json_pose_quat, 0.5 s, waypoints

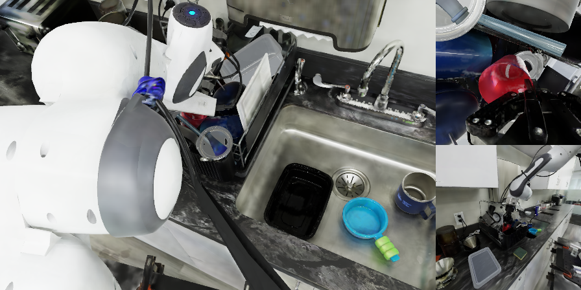R 576 137 316, 10 31 -94, -19 94 29, 5. Camera 50 -221 1046, 48 26 -83, 27 -95 -14
{"arm": {"position": [0.576, 0.137, 0.316], "rotation": [0.062, -0.085, 0.982, 0.154], "gripper": 0.005}}

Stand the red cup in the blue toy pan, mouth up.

{"arm": {"position": [0.570, 0.115, 0.416], "rotation": [0.060, -0.085, 0.982, 0.157], "gripper": 0.000}}
